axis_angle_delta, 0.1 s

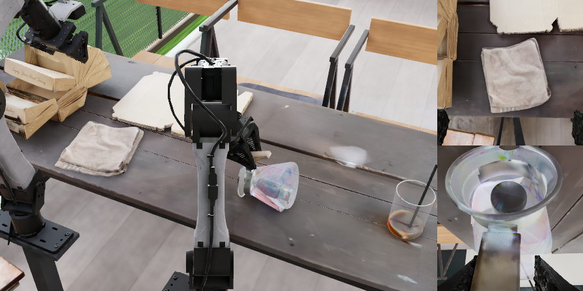R 335 -179 111, 4 -62 -78, 100 1 5, 42. L 280 278 312, 48 1 -88, 0 -100 -1, 94. Camera -534 -495 877, 71 33 -62, 43 -90 0

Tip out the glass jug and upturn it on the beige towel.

right position: 0.1 0.1 0.7; rotation: 0.98 -0.18 0.00 4.7; gripper: 4.2
